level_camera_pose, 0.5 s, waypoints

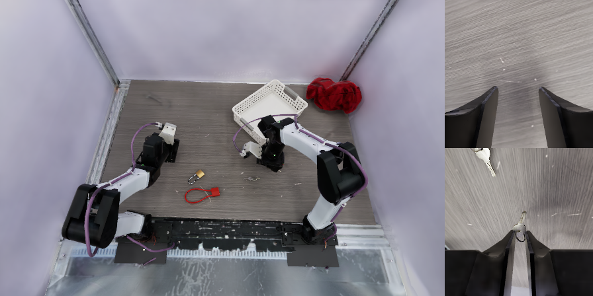R 217 884 386, -10 99 -12, 14 13 98, 14. L -222 873 474, 12 53 84, 96 17 -24, 52. Camera 933, 1 88 48, 100 -1 0
R554721347490599488514513598014 L445718368512553584596517476052

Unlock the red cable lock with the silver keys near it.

R550709351459588479534537587007 L460718352521578559577523441052
